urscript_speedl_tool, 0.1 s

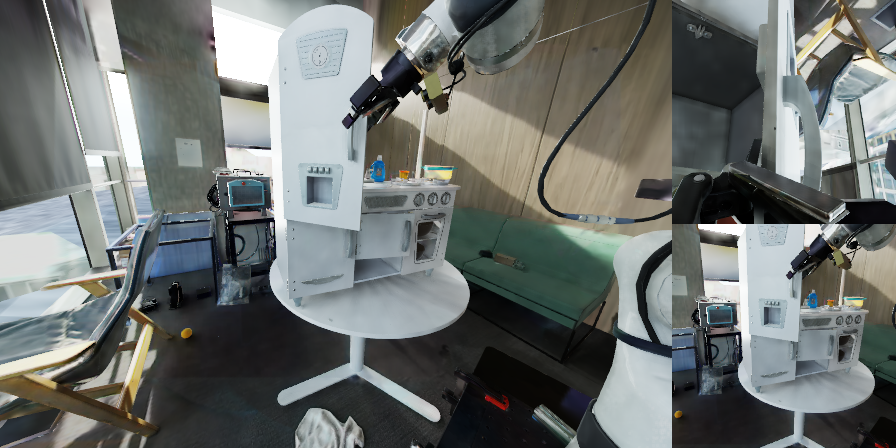R 38 -74 543, -62 69 37, -52 0 -86, 88. Camera 88, 1 28 96, 100 -3 0

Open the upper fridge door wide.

speedl(in_tool([-0.008, 0.153, 0.013, -0.11, 0.04, -0.09]), a=5)
rq_move(4)
